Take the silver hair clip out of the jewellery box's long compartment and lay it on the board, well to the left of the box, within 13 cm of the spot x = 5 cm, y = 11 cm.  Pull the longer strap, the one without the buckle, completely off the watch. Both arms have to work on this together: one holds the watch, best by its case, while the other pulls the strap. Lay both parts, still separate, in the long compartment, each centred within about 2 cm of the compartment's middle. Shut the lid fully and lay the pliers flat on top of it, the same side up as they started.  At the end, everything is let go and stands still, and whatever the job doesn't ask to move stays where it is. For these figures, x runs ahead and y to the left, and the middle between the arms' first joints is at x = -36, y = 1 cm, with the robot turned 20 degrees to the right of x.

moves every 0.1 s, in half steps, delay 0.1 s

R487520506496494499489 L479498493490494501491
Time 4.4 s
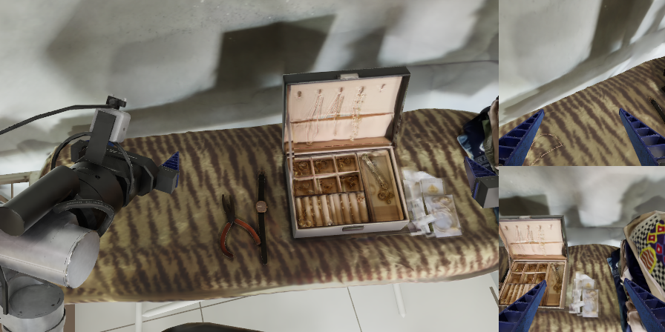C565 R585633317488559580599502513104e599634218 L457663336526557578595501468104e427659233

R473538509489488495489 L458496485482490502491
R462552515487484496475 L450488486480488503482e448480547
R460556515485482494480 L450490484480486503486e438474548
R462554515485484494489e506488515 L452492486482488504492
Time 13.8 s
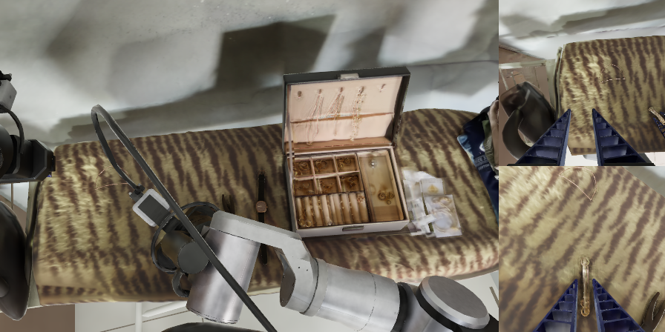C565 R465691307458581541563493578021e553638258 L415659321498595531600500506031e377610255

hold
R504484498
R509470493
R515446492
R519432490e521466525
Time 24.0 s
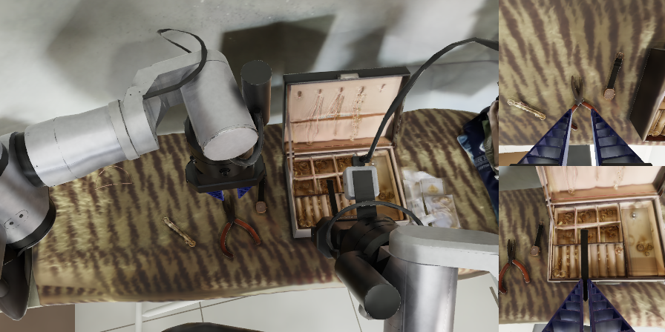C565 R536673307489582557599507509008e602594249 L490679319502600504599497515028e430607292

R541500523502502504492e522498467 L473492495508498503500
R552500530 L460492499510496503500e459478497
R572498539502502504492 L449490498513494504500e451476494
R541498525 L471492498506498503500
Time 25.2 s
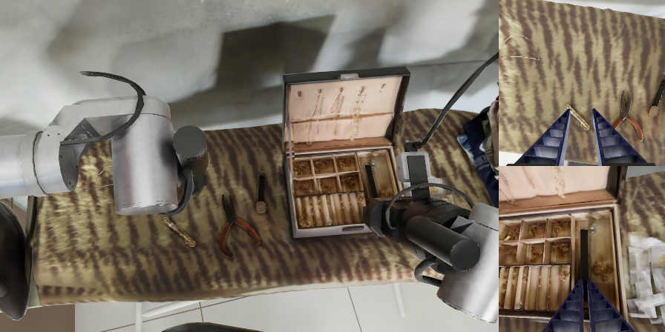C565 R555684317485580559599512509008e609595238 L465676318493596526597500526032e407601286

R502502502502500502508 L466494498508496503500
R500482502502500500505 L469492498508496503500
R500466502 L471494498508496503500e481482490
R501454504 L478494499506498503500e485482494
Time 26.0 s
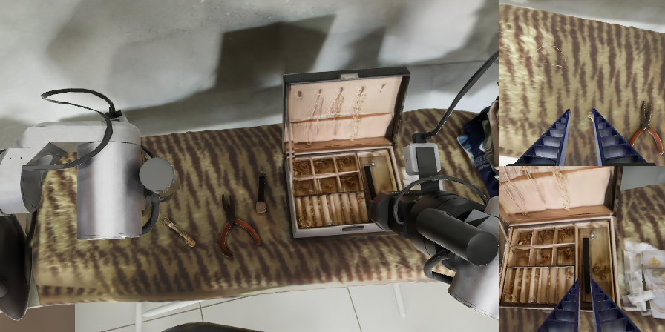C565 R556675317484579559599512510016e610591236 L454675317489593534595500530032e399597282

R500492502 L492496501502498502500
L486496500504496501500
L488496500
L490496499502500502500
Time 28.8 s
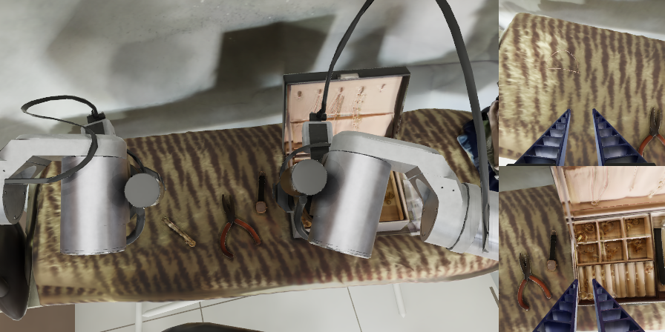C565 R521673316495592538600505502021e582599267 L449674317486591538594500533032e396595280

R432504503485504494506
R438504502487504496500
R462504501491504495500
R482518500
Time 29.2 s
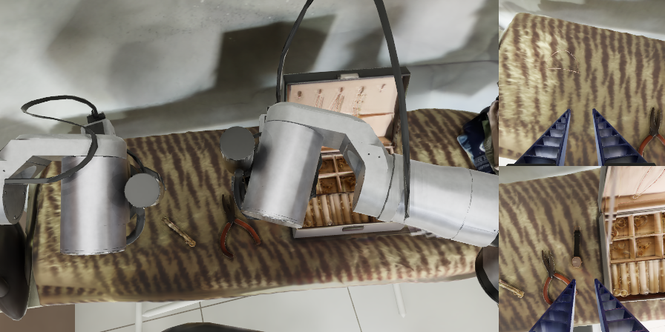C565 R507674316499596529600501500027e567600274 L449674317486591538594500533032e396595280

R490530501e484526500
R492534499e488528498
R492526497
R492520501498500500500
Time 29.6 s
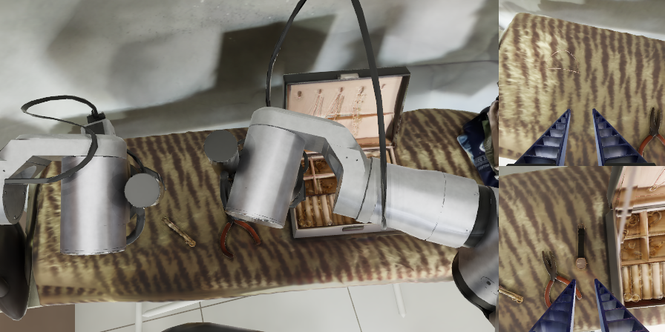C565 R505679316500596529600500499027e563603274 L449674317486591538594500533032e396595280

R494518499
R496516499
R496514499
R496514499
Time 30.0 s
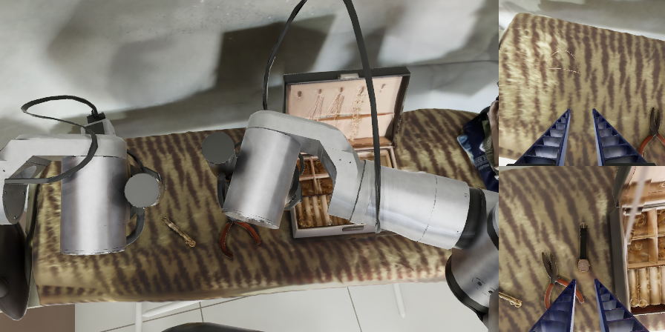C565 R504682316500596528600500499027e562605274 L449674317486591538594500533032e396595280

R494514499
R496512499
R498508498
hold
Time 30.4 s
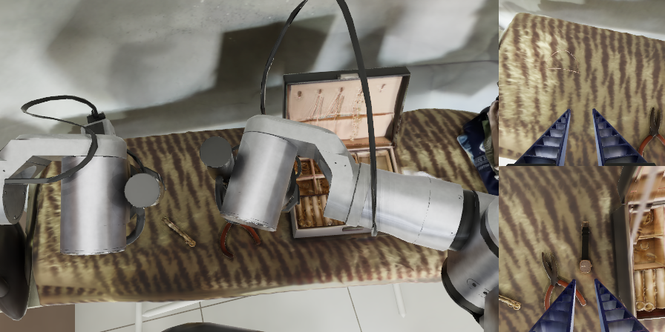C565 R504683316500596528600500499027e561606274 L449674317486591538594500533032e396595280

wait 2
R499520506
R500538512
R503542510498502500500
R503538508
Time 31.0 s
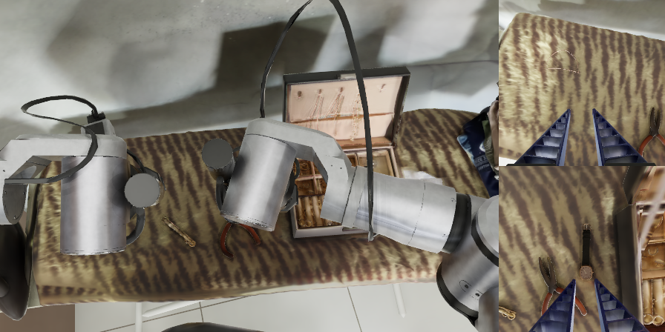C565 R503688318500596528600500499027e560608274 L449674317486591538594500533032e396595280

R502528504
R502522500
R500512500500500500473
R500506500500500500473
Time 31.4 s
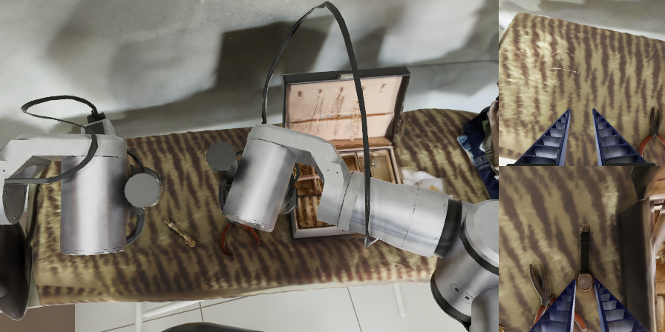C565 R504693319500596527600500498023e559610274 L449674317486591538594500533032e396595280

R498502500500500500482
R500502500500500500482
R500500498500500500482
R498476498
R498452498
R497424504
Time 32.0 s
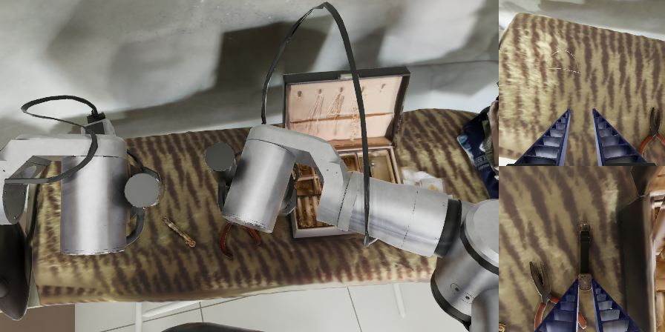C565 R504691318500596527600500498019e559609274 L449674317486591538594500533032e396595280

R494414503
R495444505e499484504
R496480502e498502500
hold
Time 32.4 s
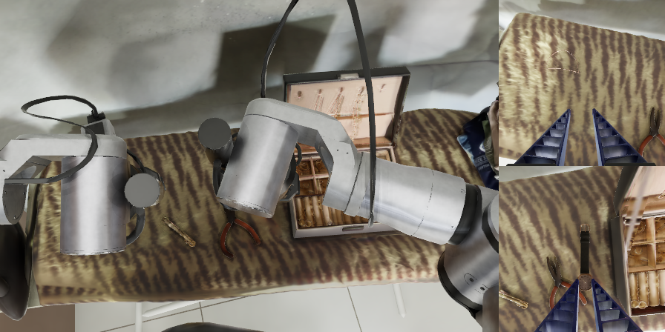C565 R503679319500596528600500498019e560604275 L449674317486591538594500533032e396596280

hold
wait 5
R522484497 L524504497
R541470493 L547508492
R562474494 L553510491
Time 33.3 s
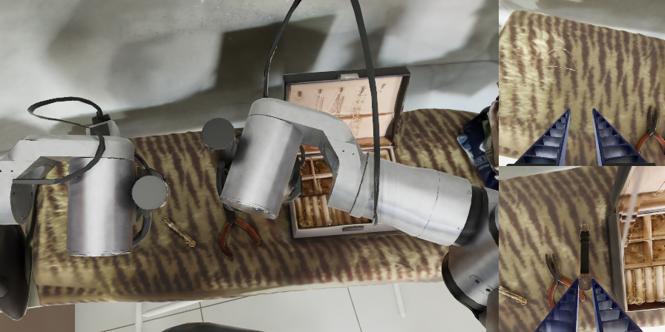C565 R506677318500596527600500498019e563604274 L452674316486591538594500533032e398597282

R566484494500496498490 L548510494
R570488495 L546510494
R568492497502496498490 L542508495
R570498499 L538508495e539494519
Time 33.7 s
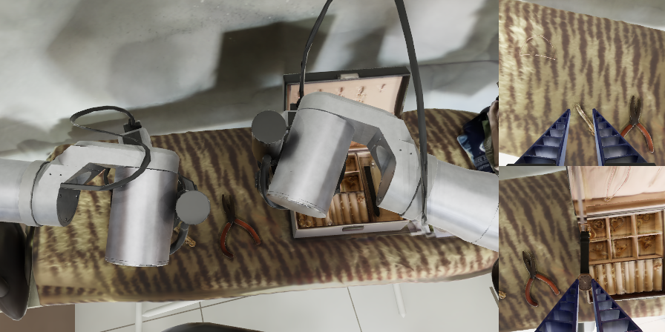C565 R519673317501596528600499500019e575601271 L463676314487591538594500533032e408601287

R570502499500496498490 L538508495e540488517
R570500499500494498490 L536506495
R571500501e550504465 L531506494
R571500501502496500490e548506464 L528506494
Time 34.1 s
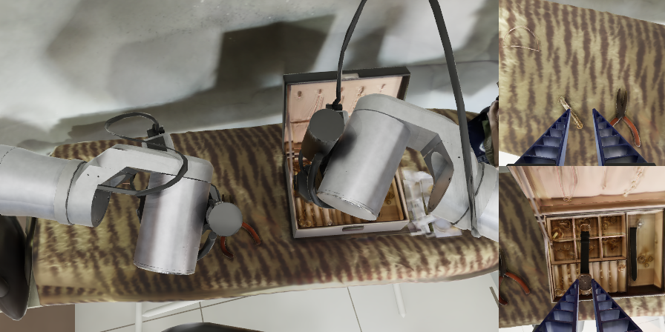C565 R534673317501596528600497504019e585599265 L471677313487591539595500533032e416600290

R570502499502496498490 L528508496
R571500501502496498490 L526506497e532484510
R571500501500496498490 L524506499e530478510
R570512499500496498490 L526504499
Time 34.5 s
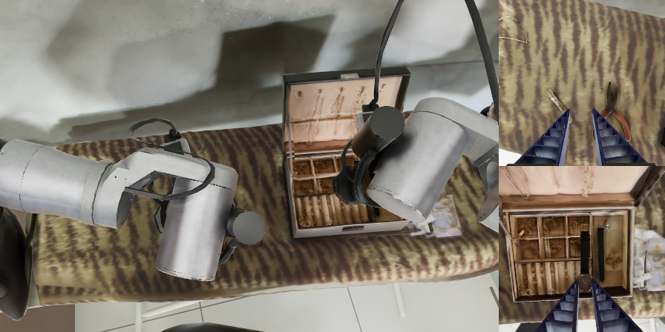C565 R549673317502596529600496508019e594599258 L477678312487591538594500533032e422601292

R569522501502496498490 L530506496
R544518500 L518504498
R520530499 L516504498
R504548501 L520506497e527486505
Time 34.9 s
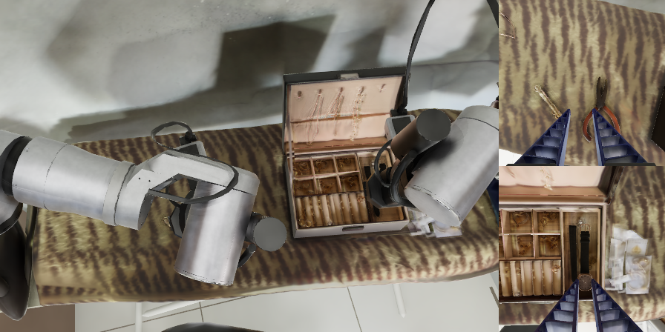C565 R559676317502595530599494510019e599599252 L482679311487591539595500533032e428600293

R503548496 L524506497e529482504
R502534498e498526496 L520504499
R502516500500500500514e499518496 L520506497
R502506498498502502508 L518506498
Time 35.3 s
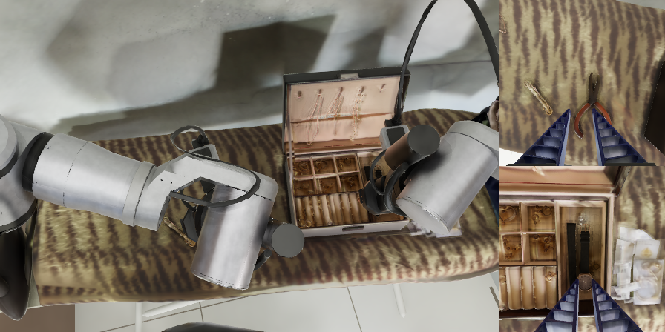C565 R559684317502596529599494510019e599603252 L487680310487591539595500533032e433598294

R504474501500500500506 L514504498
R504454501 L510502499e516486502
R501454504 L506502499e512482502
R500464502506502503500 L504502503
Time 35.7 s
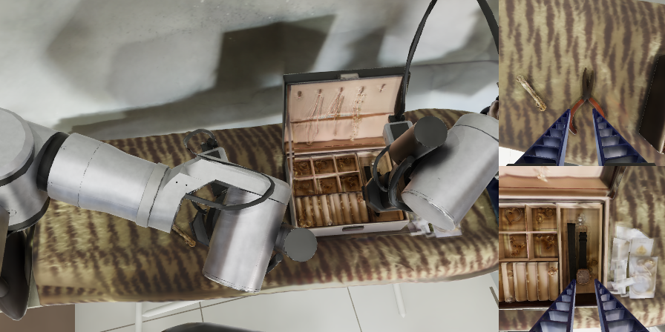C565 R560679317502596529599495510027e600601251 L490681309486591538594500533032e437598294

R502468502511502505500 L504502501
R500472502511500505500 L504502499
R500480500507500505500
R502482502507502505500 L502502502
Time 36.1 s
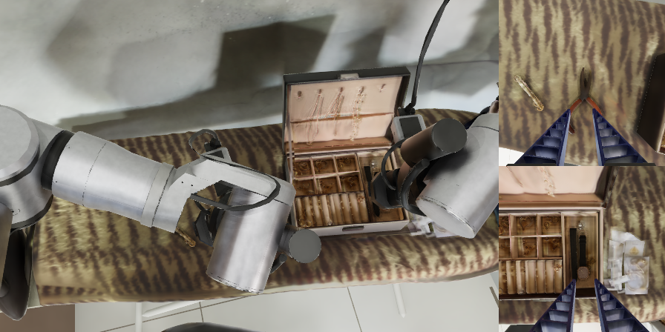C565 R560673317500594535600497509027e602598249 L491681309486591539595500533032e438597294

R502486502506502503500 Le504486501
R500488500 Le504484501
R500488500504500501500 L500500502
R500488502504500503500
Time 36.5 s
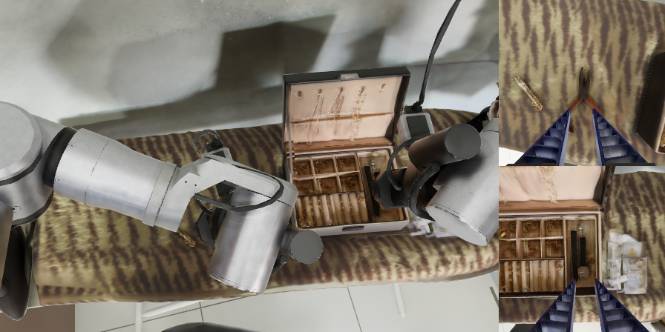C565 R560670317498593538600499508027e604597246 L491681309486591539595500533032e439595294

R500488502504500503500
R500492500
hold
hold
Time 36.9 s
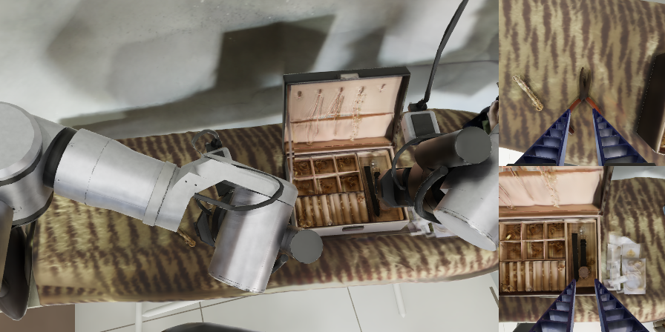C565 R559668317497592540600500508027e605596245 L491681309486591538594500533032e439595294

hold
hold
R494486519504500499500
R486472536506500499500
R483460553508500501500
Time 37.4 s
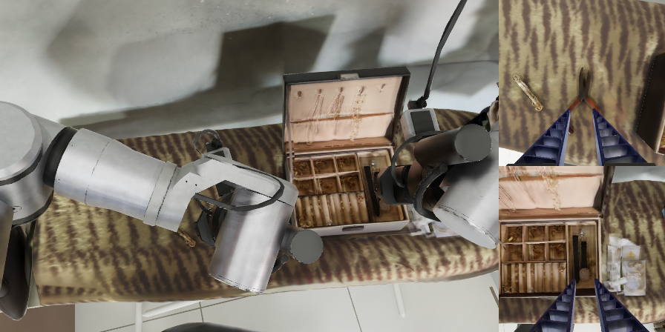C565 R559666319497591541600500508027e604595246 L491681309486591539594500533032e439595294

R483458557508500501500
R481456557508502501500
R479456557508502501500
R481454557508500499500
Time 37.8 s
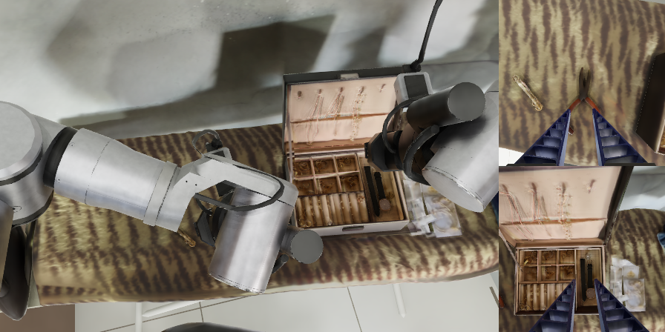C565 R554658330496589546600501508027e600594252 L491681309486591539594500533032e439595294

R481454557508500499500
R488472536
R490474535506502499500
R486466546508502499500
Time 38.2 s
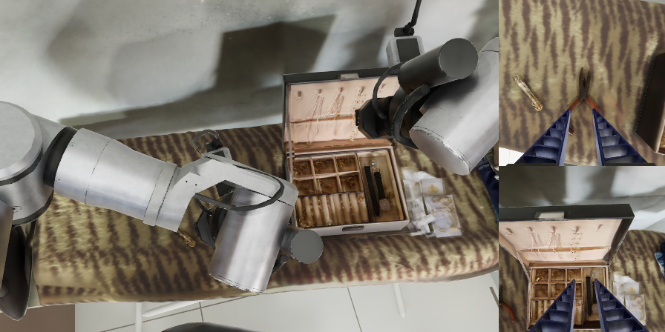C565 R551651340496586551600500508027e594593258 L491681309486591539594500533032e439595294

R479456557508500501500e466500531
R490474534e478504519 Le502490500
R491482539504502501500 Le502490500
R489482556504500499500
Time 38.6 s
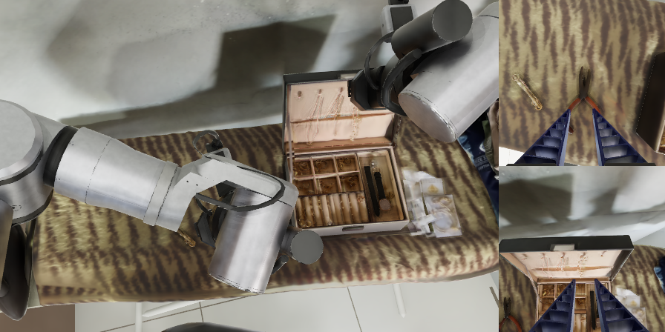C565 R548644349495584554600500508027e589593263 L491681309486591538594500533032e440594294

R483476569506500499500
R489492570
R491508570
R495516569
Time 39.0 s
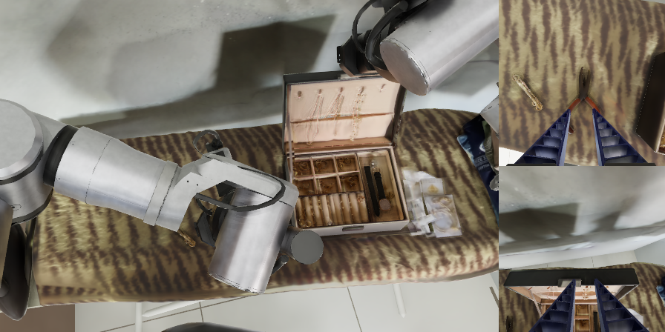C565 R544641362495582557600500509027e579592269 L491681309486591538594500533032e440594294

R497530557
R499546542
R504556516
R505554495
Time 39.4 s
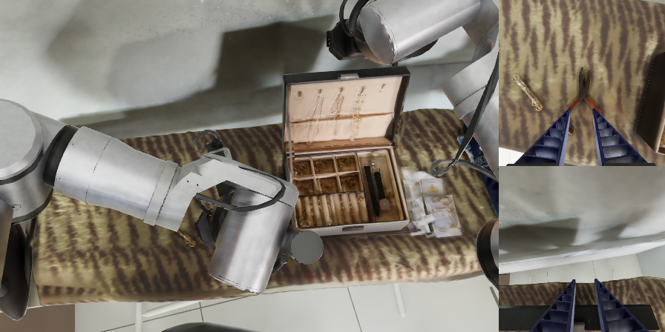C565 R543648372495582557600500508027e569593274 L491681309486591539595500533032e440594294

R506520471
R505484457
R505466445
R502470435e557508471
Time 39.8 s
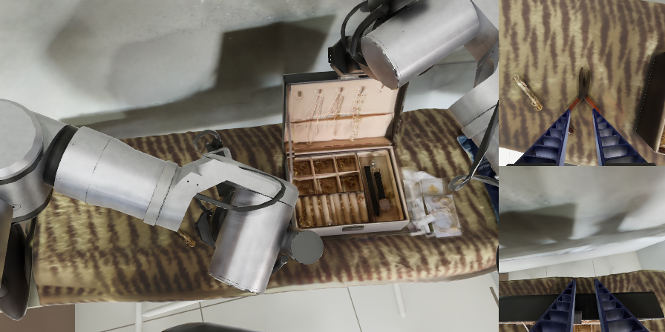C565 R544651368496582557600500507027e573596272 L491681309486591539594500533032e440594294

R503476441e547510474
R502488437
R505494429
R503500429
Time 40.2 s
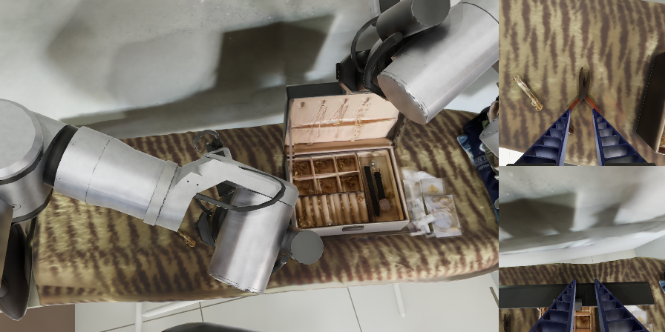C565 R545644354496581558600500507027e585596266 L491681309486591539594500533032e440594294

R503512427
R504520423
R505518429
R504518435
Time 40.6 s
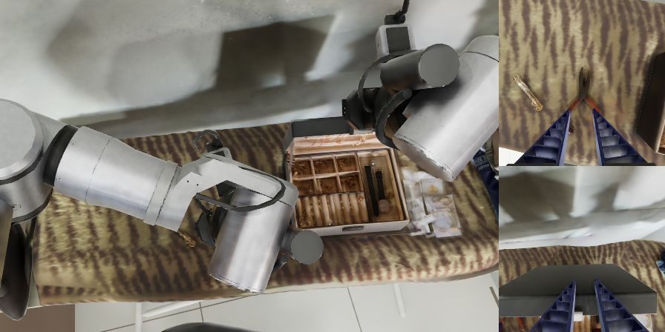C565 R546646340496582557600500507027e593597259 L491681309486591539594500533032e440594294

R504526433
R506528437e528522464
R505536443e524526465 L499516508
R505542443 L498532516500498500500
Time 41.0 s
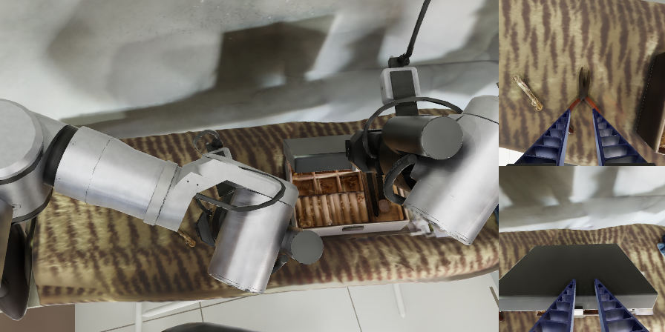C565 R546650328496582557600500508027e599599252 L491681309486591539594500533032e440594294

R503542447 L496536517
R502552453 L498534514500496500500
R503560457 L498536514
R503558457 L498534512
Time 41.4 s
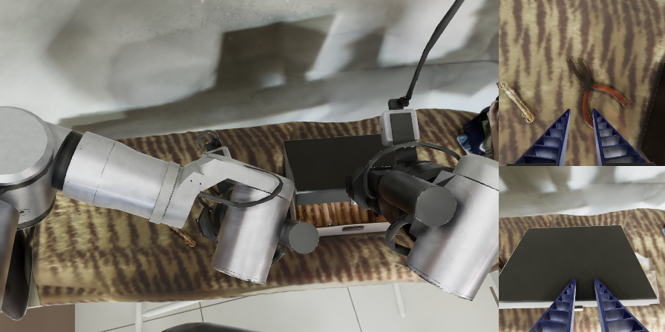C565 R547659318496582558600500507027e603603245 L491688313486591539594500535032e440598294

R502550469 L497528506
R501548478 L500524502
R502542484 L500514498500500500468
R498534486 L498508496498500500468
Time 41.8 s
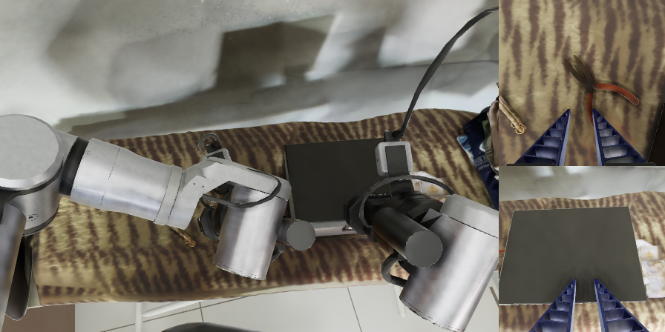C565 R548669312496582557600500507027e605607241 L491693315486591539593500535026e441600294

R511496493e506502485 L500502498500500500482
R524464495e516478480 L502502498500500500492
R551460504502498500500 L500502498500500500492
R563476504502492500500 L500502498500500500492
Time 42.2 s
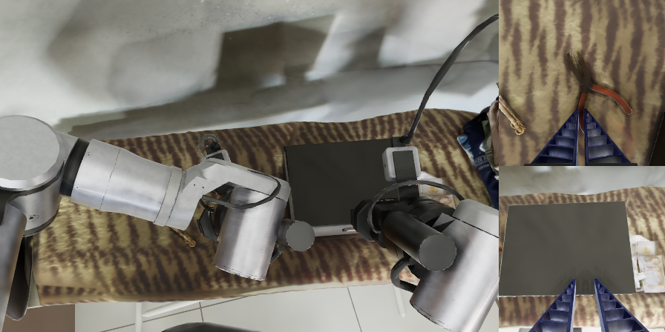C565 R551667311495582556600500509027e607605237 L491693315486591538593500536009e441601293

R569486503502494500500
R571490505502494500500 L500490498
R573496505502492500500 L500478498
R575498507502494500500 L502470502
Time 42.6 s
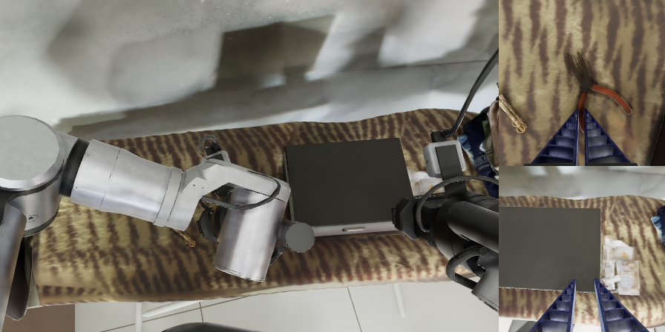C565 R564664311491582557599500516027e613594226 L490693314485591538593500536009e440600294

R573490505500494500500 L502464504
R565484504500494498500 L502462504
R555482507 L502464504
R535490504502498500500 L502476504e494498501
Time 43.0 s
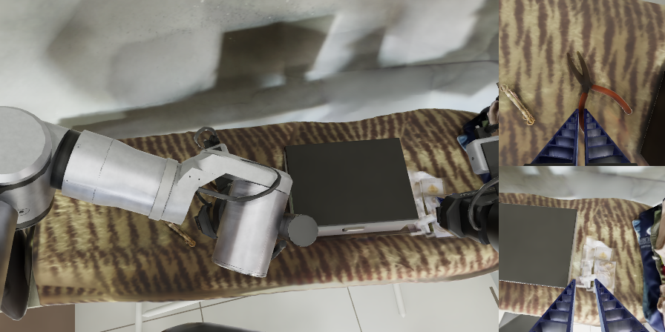C565 R577662312488581557598500521027e615585218 L490686314485591538593500536009e440597294

R523462503 L501466504e492494501
R516434500 L500454502
R511448507 L502464504
R507486505e500502498 L504486501
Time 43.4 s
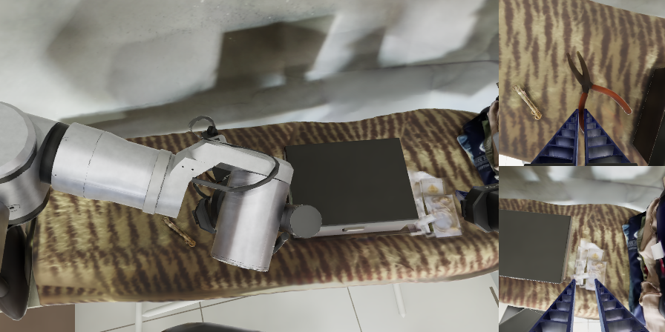C565 R581654312487581557598500522027e614579215 L490680314485591538593500536009e438595294

R502502500
hold
L500496502
hold
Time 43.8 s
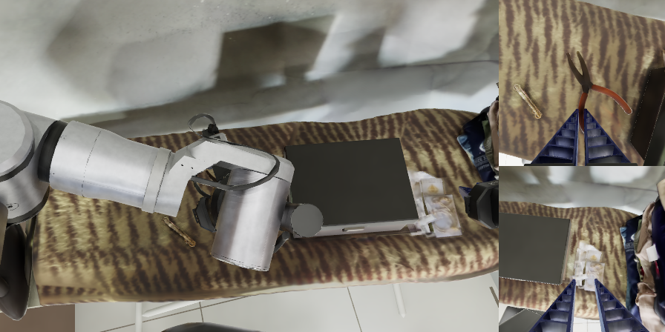C565 R581653312487581558598500522027e614579215 L491679314486591538593500536009e438594294

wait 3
L512480502500512500492
L523462503500524500492
L535448508500530500492
L541446507500534500492
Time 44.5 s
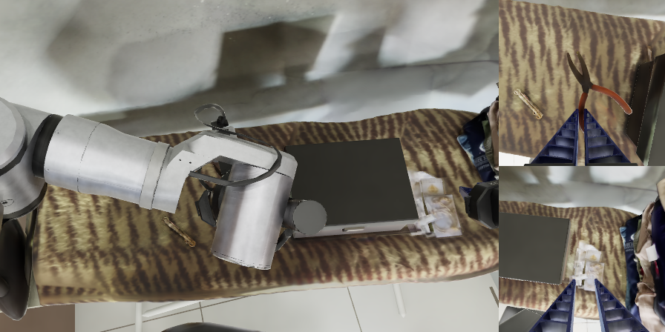C565 R582653312487581557598500522027e614579215 L494674315489591539597501524009e438591294

L550454510502534498492
L550468510500534498492
L553482507500534498492
L558488509500532498492
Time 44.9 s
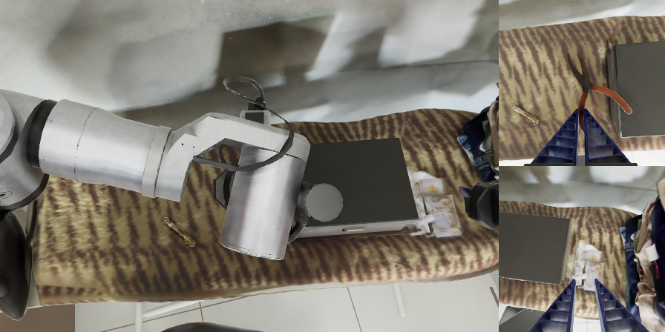C565 R582653312487581557598500522027e614579215 L503666316500591541600501499009e440587294

L560496509500534500492
L562498510500534500492e526518499
L564500510500534498492e526520499
L562502508500532498492
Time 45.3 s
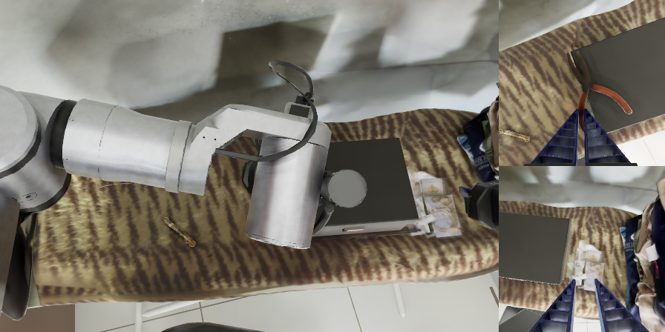C565 R582653312487581557598500522027e614579215 L516664318510591539596501472009e445588294

L560502509500532498492
L562502508500532498492
L556504511500532500492
L549506508500532500492
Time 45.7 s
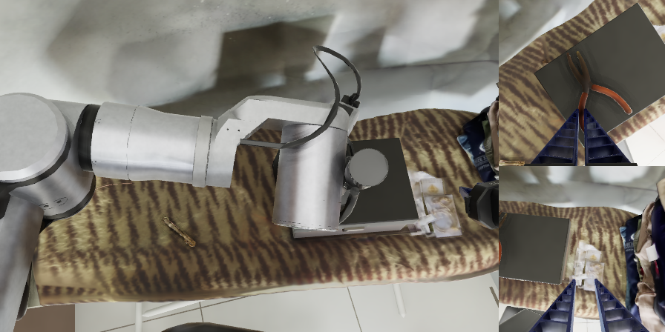C565 R582653312487581557598500522027e614579215 L528665319520591535586500449009e451590293

L531520508500516498492
L519534504
L506536501
L502528500e504526498
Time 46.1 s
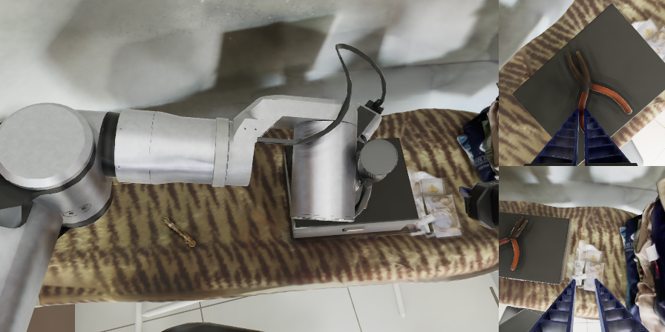C565 R582653312487581557598500522027e614579215 L534669320524591533580500440009e455593292

L498514502500498500516e500520500
L500506498500500500516
L502500502500500500512
L500504500
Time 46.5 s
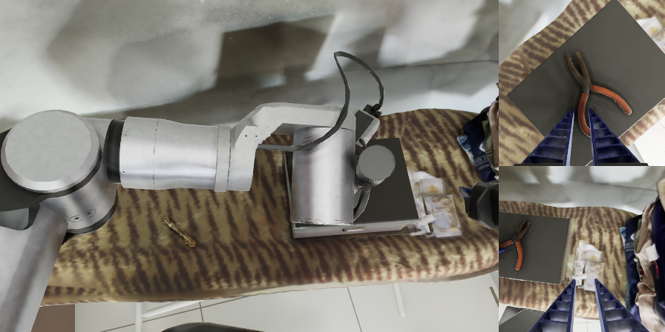C565 R582653312487581557598500522027e614579215 L534671320524591533580500441023e455595292

hold
hold
hold
L500472500
L500442498
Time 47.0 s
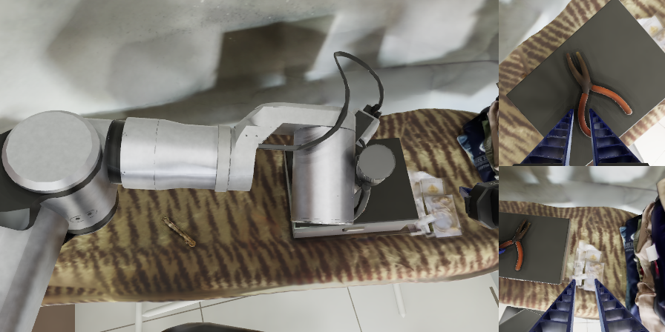C565 R582653312487581557598500522027e614579215 L534671320524592532581500441024e455595292

L495406493
L488392483
L495430491
L502478498e496498501
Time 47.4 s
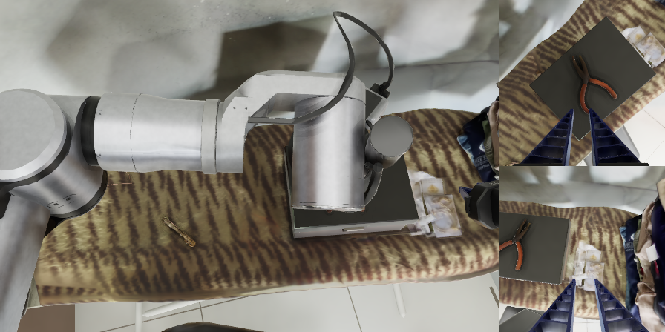C565 R582653312487581557598500522027e614579215 L533654318524592532581500441024e453587292

Le500510500
hold
hold
hold
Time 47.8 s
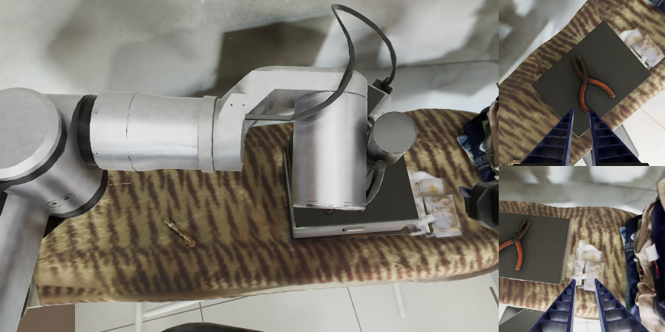C565 R582653312487581557598500522027e614579215 L533653318524591533581500441024e453587292

hold
hold
hold
hold
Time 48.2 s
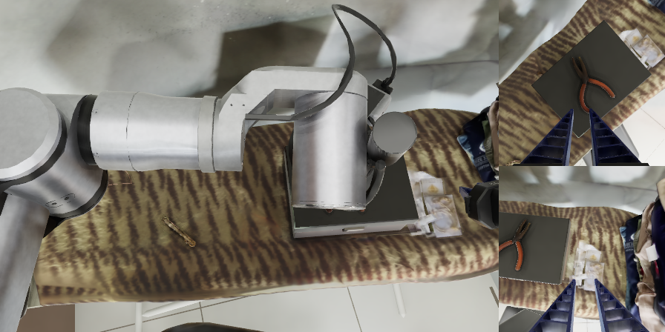C565 R582653312487581557598500522027e614579215 L533653318524591533581500441024e453587292

hold
hold
hold
hold
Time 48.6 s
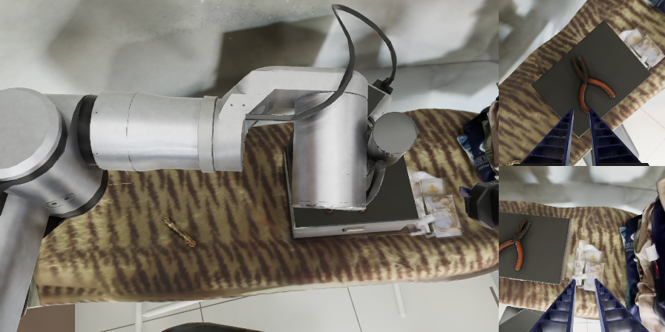C565 R582653312487581557598500522027e614579215 L533653318524591533581500441024e453587292

hold
hold
hold
hold
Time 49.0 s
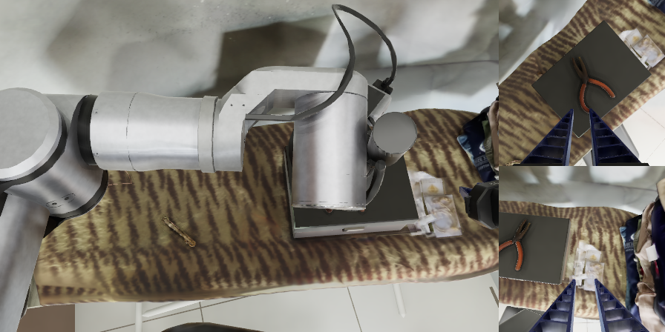C565 R582653312487581557598500522027e614579215 L533653318524591533581500441024e453587292

done
